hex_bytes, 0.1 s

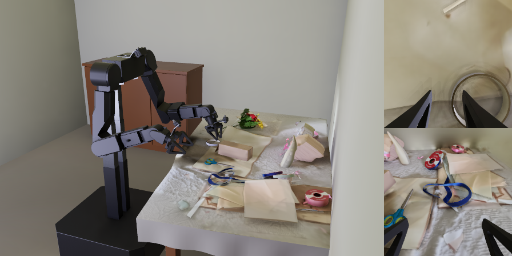R -21 660 1534, 88 36 -32, -34 -1 -94, 99. L 156 767 1942, 37 90 -22, -53 1 -85, 40. Camera 795, 0 34 94, 100 0 0

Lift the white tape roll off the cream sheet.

80080080080080080001C7EF80380C8047F68159A7
